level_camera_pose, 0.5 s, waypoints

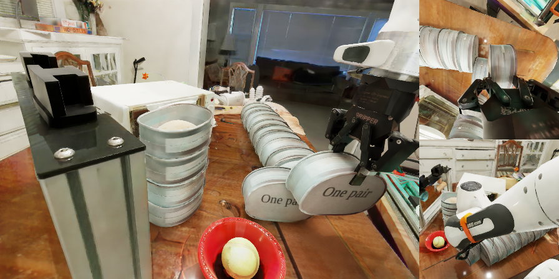R 264 185 308, -7 100 -1, 16 1 -99, 56. Camera 363, 4 44 90, 100 -10 0
R566546327493600499516501401056

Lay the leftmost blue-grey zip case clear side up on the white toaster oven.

R534513343463593503539518410016
